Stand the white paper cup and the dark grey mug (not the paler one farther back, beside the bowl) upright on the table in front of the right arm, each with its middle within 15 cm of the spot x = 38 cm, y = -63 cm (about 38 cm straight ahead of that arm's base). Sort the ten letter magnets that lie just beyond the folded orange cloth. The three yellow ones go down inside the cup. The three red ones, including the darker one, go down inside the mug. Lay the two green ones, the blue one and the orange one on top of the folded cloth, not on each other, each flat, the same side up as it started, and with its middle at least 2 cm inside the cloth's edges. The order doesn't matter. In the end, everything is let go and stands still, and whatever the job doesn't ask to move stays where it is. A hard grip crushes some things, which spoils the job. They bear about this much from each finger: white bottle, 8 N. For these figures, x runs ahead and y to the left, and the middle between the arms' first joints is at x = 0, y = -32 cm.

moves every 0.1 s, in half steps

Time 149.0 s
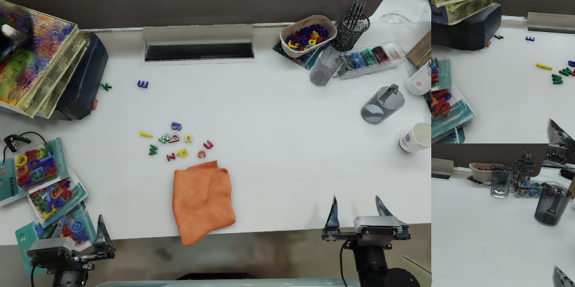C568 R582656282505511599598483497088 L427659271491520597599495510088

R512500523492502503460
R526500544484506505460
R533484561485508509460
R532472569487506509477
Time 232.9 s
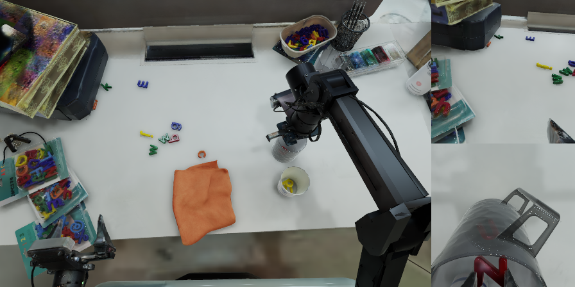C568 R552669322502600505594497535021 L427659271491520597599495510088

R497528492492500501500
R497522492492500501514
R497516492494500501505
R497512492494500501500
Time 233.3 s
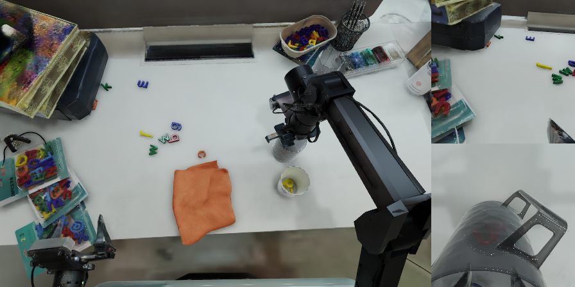C568 R552671322502600504594497535028 L427659271491520597599495510088

R497510492494500501500
R497510492494500501500
R497510490494500501500
R499508492
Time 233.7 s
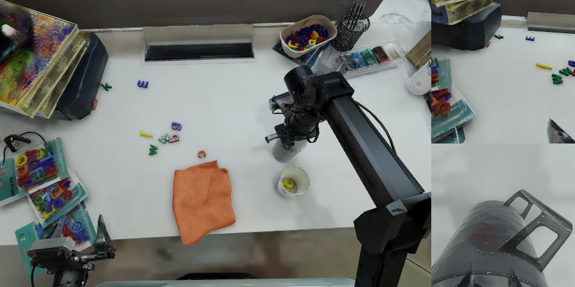C568 R552671322502600503594497535026 L427659271491520597599495510088

R499506494
R500504496
hold
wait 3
R500468500
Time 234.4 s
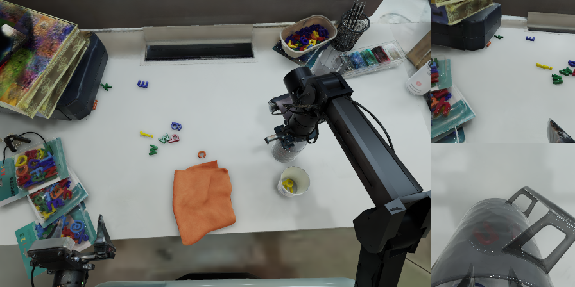C568 R552671322501600502594498535026 L427659271491520597599495510088

R500438500
R492418501512498505500
R484418499518498506500
R455442504517486512500
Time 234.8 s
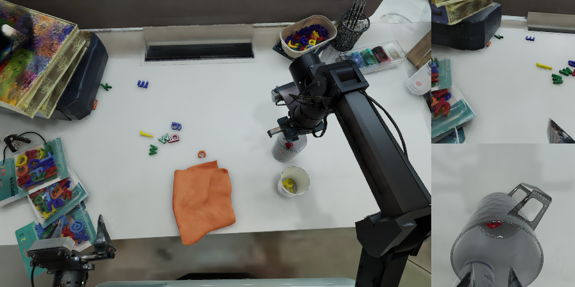C568 R549658322499600508593498537026 L427659271491520597599495510088

R431468508513474515500
R419498509507470515500
R419508513505472512500
R431510512505476510500
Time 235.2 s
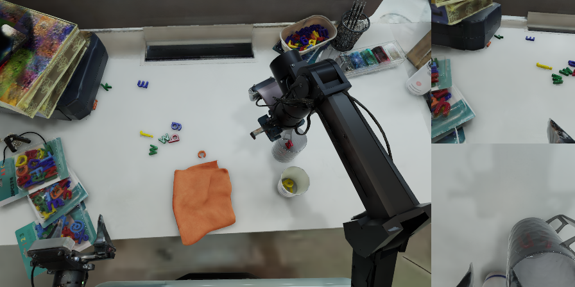C568 R535657323489599510586504551026 L427659271491520597599495510088

R433512512511476515510
R428514516515474517510
R444508515515480513506
R441506513517478516500
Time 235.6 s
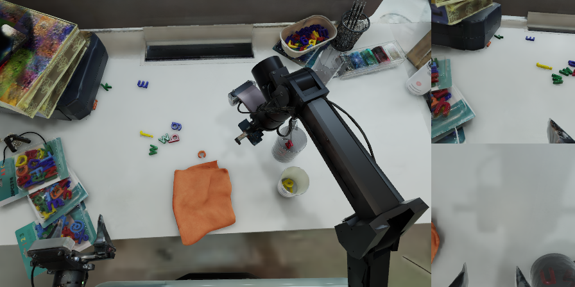C568 R524662324480597513577508563035 L427659271491520597599495510088

R435512514517474518500
R444502515517478518500
R441506513517478518500
R435514514517476518500
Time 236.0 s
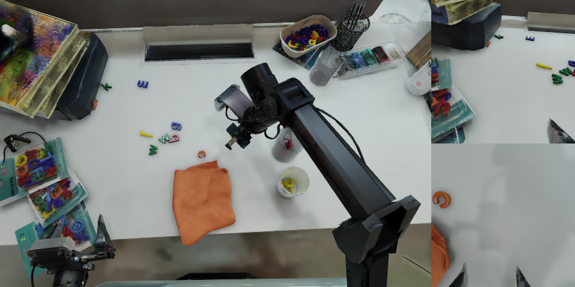C568 R515665326469594516568510573035 L427659271491520597599495510088

R438506515517478516500
R433510514517476518500
R431520514517474518500
R439518513515476515500
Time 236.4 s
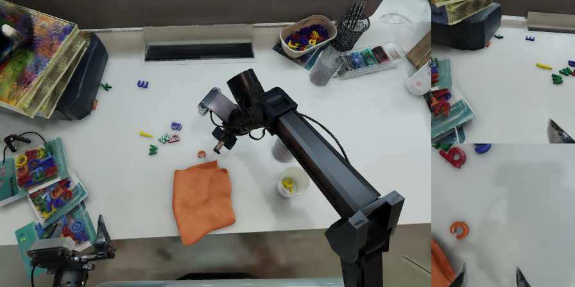C568 R503669327458589519555509583035 L427659271491520597599495510088

R435516510515476517500
R431516514516474519500
R437514513515478517500
R435514510517476518500
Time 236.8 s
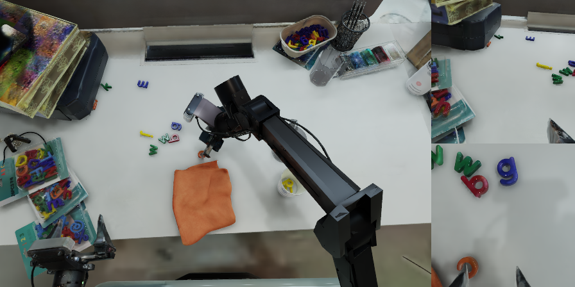C568 R492674328448583518543508590035 L427659271491520597599495510088

R429514514518474520500
R437510513517476518500
R437512509516474519500
R439508511518472522500
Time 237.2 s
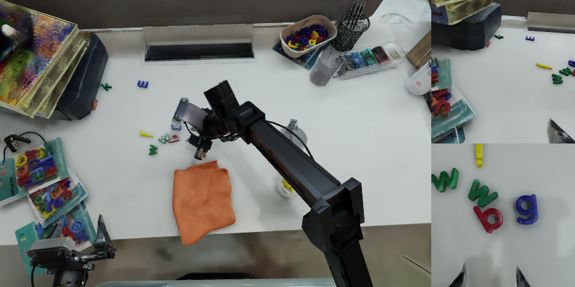C568 R482678330437576515528504596035 L427659271491520597599495510088

R451504510517478518500
R461508507511488511500
R465508509507494507500
R467512509506496505500
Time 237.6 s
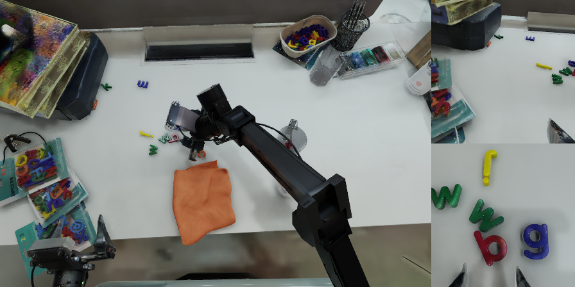C568 R476682330433573514521501598035 L427659271491520597599495510088

R476508504504498504500
R484504505
R487504509506500505500
R489510507
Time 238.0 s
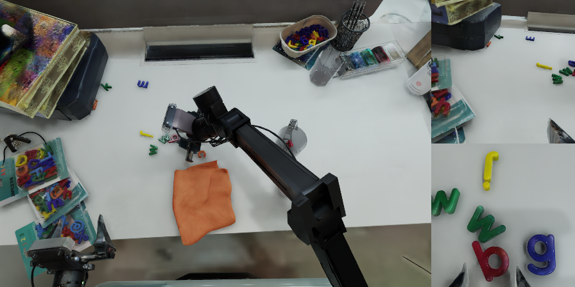C568 R474685331432572514520500598035 L427659271491520597599495510088

R490510505
R490510505
R490508505
R490506505
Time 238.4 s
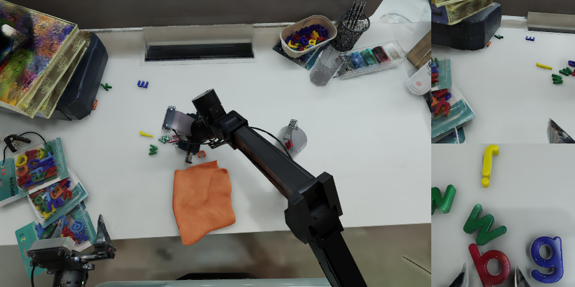C568 R473687331432572514520500598035 L427659271491520597599495510088

R492500505
R494498503
R496498504
R496498504
R496498504
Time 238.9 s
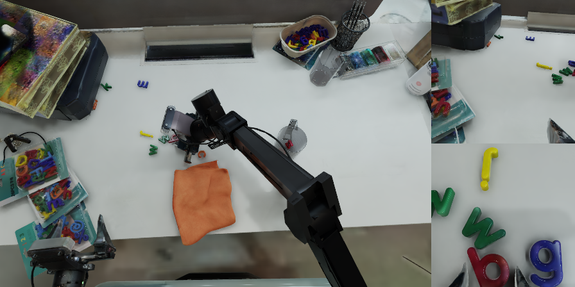C568 R472687331432571514520499598035 L427659271491520597599495510088

hold
hold
hold
hold
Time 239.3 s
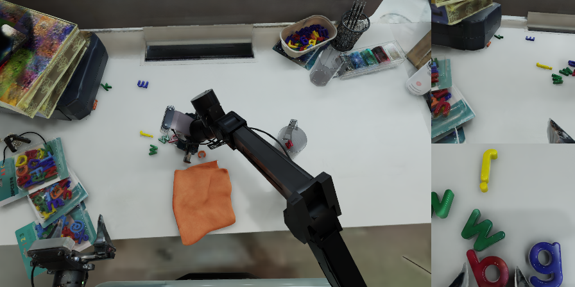C568 R472687331431571515520499598035 L427659271491520597599495510088

R500500500500500500482
R500500500500500500482
R500500500500500500489
R502500500500500500494
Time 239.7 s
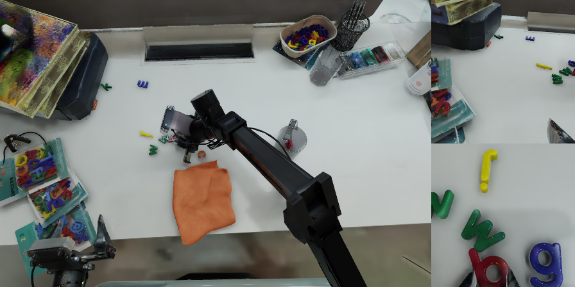C568 R472687331431571515520499598023 L427659271491520597599495510088

R500500500500500500494
R500500500500500500494
R502476500500500500504
R502452500
R500440500
R500436498
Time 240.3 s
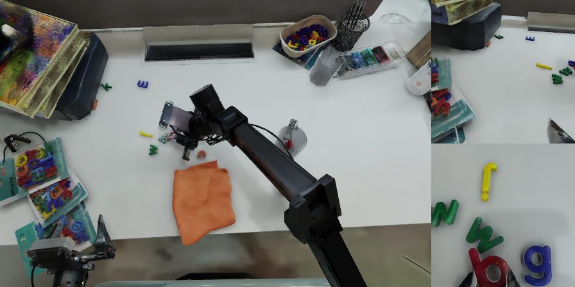C568 R472682332432572515521499598023 L427659271491520597599495510088

R500456496
R502476496
R500488498
R500488498
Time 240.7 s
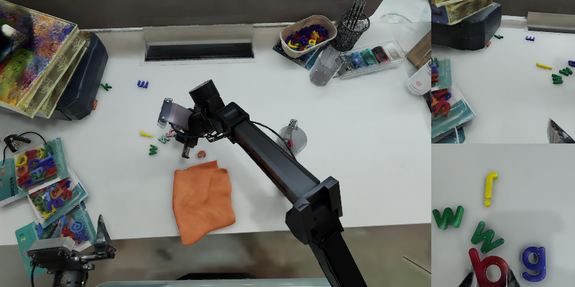C568 R472678332432572515521499598023 L427659271491520597599495510088

R500488498
R500490498
R500492498
R500492498
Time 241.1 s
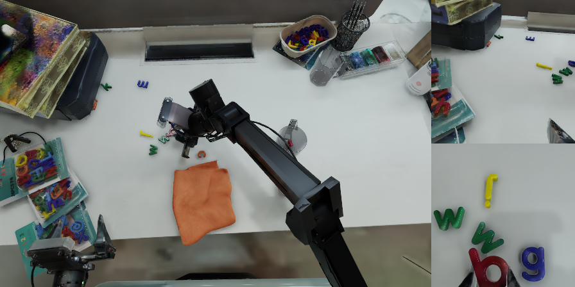C568 R472678332432572515521499598023 L427659271491520597599495510088

R500494500
R500498500
R500500500
hold
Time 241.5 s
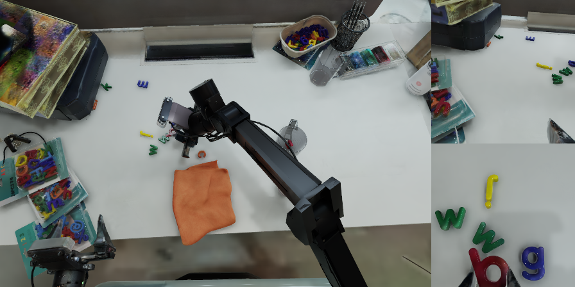C568 R472677331432572515521499598023 L427659271491520597599495510088

hold
R526490496499502494500
R555478493497504488500
R573470490498506482500
R579472495500508480500
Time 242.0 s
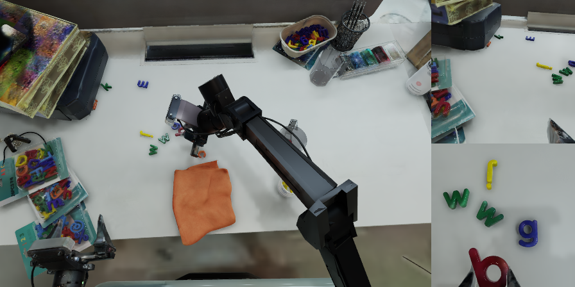C568 R481672330437576515523500597023 L427659271491520597599495510088

R579480493498508478500
R553490493497504484500
R555488491497504484500
R565486490498506482500
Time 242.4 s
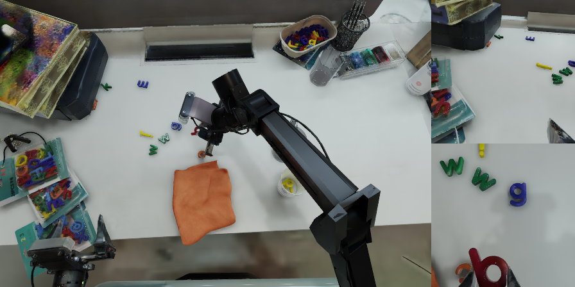C568 R492668329445582516526499596023 L427659271491520597599495510088

R579476489498508478500
R559484495497506484500
R557490491496504482500
R563486487496504480500
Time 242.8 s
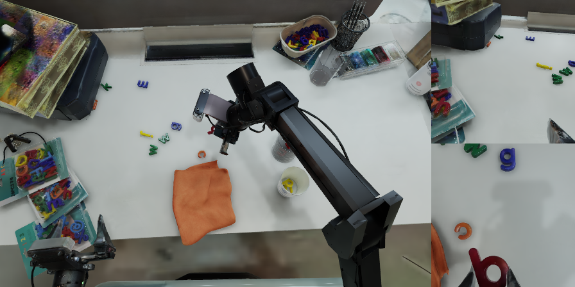C568 R503664327454587516530498595023 L427659271491520597599495510088

R577476487498506478500
R559480493499506484500
R559484493497506484500
R565486490496504482500
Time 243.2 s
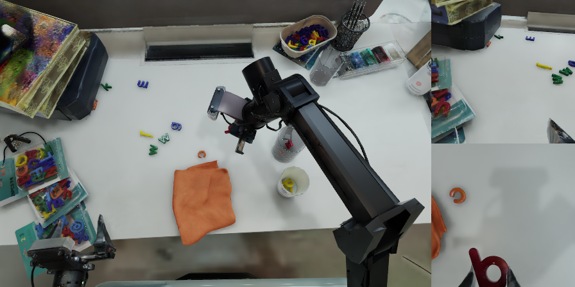C568 R514659326463591517533496594023 L427659271491520597599495510088

R577476487496506478500
R559482493499504484500
R559488491498504482500
R565488488496506480500
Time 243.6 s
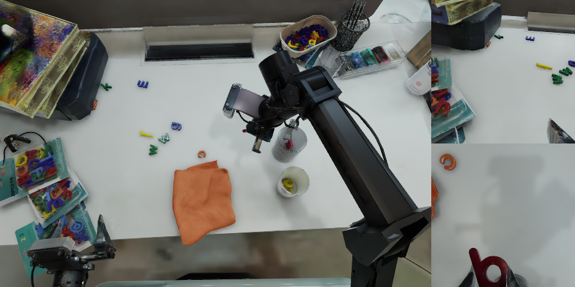C568 R525655325472595517536494593023 L427659271491520597599495510088

R580484485494508475500
R585484487496508476500
R586490485496506478500
R563498487495502484500
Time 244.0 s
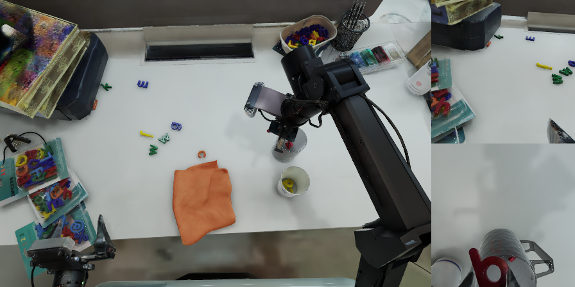C568 R539651323484597517540491591023 L427659271491520597599495510088

R563508487496504482500
R571518486494506475500
R559514491496506480500
R541530494491502485500
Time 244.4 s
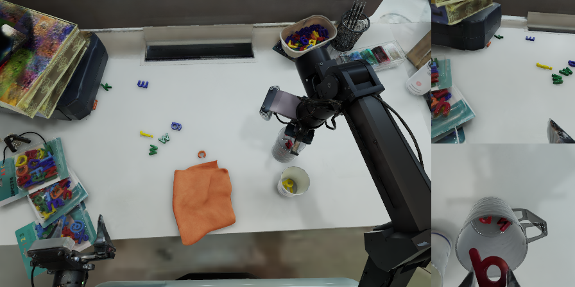C568 R550653322495599515542489590023 L427659271491520597599495510088

R527548492485500491500
R516562495485498493500
R508562499487498493500
R502550500489498493500
